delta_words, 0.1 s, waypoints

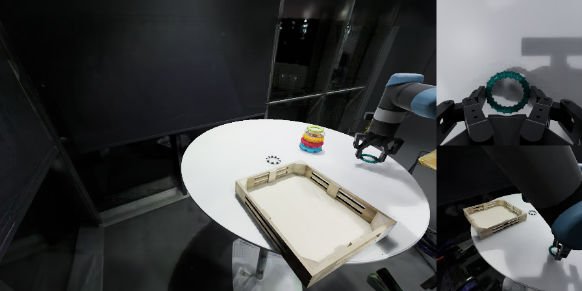R 586 386 574, 0 100 -1, 90 -1 -43, 60. Camera 430, -1 49 87, 100 2 0

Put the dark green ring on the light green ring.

R left 1 up 5 away 3 tipaway 1 close 40
